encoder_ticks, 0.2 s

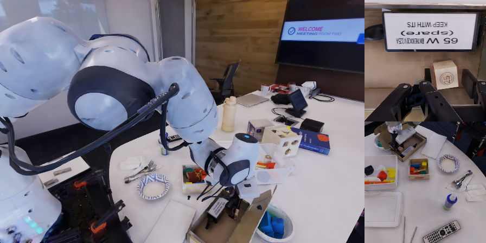R joints -45 64 17 -91 -33 150 73, 573 -305 32, 0 0 -100, 99 14 0, 46. Camera 122 -526 670, 58 68 -46, 76 -65 -1
1536,2776,2236,1010,1668,3759,2880,46

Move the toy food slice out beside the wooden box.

1530,2753,2242,990,1670,3753,2881,46
